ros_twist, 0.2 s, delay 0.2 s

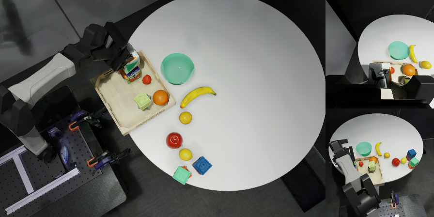R 453 182 201, 71 9 -70, 12 -99 -1, 65. Camera 394 -290 1123, 11 21 -97, 87 -49 -1

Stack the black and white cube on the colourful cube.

twist: {linear: {x: -0.001, y: -0.002, z: -0.014}, angular: {x: -0.02, y: 0.01, z: 0.00}}
gripper: {position: 0.054}
